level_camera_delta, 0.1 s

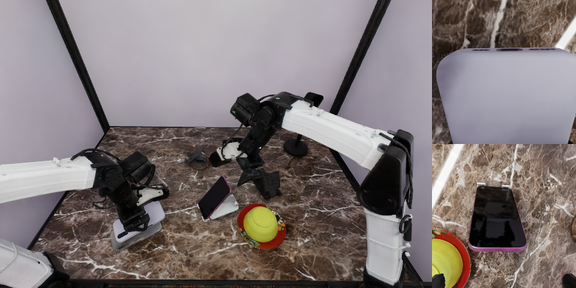R 55 472 424, -43 90 -3, -43 -17 88, 94. L -232 600 337, 11 99 5, 52 -2 -85, 76. Camera 660, 1 65 76, 100 -1 0

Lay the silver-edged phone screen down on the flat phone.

R499516501482506499501 L483525488495503510459
